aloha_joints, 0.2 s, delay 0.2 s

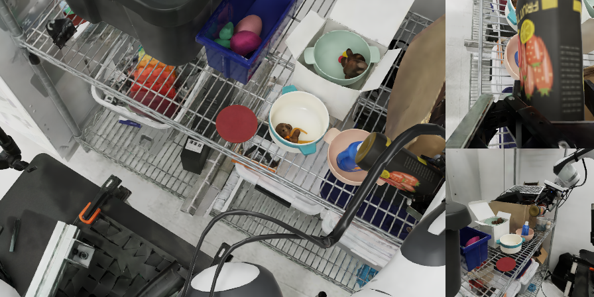R joints -60 63 33 -63 12 106 37, 643 -334 180, 25 64 -72, 94 2 34, 67. Camera 183 -235 1110, 31 21 -93, 56 -83 0
[-1.049, 1.103, 0.584, -1.099, 0.202, 1.848, 0.648, 0.76]

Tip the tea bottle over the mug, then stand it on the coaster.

[-1.050, 1.101, 0.584, -1.103, 0.202, 1.851, 0.648, 0.31]
